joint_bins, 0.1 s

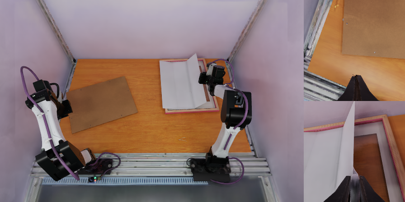R joints -6 112 66 13 -13 5, 533 -321 110, 83 14 -54, 4 -98 -19, 8. L joints 30 70 69 -74 2 5, 210 421 201, 23 10 -97, 43 -91 0, 0. Camera -163 4 967, 51 -1 -86, 0 -100 1

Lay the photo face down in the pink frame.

127 129 128 129 129 126 0 128 128 128 128 128 128 0
